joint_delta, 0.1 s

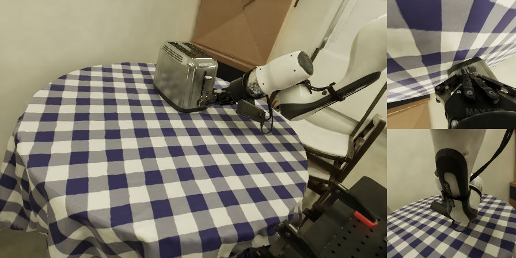R joints -60 73 38 -89 -136 188 99, 671 -143 47, 66 24 -71, 10 91 40, 0. Camera 177 417 426, 57 -60 -56, -60 -77 22

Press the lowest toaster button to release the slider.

R513498486511504508500500
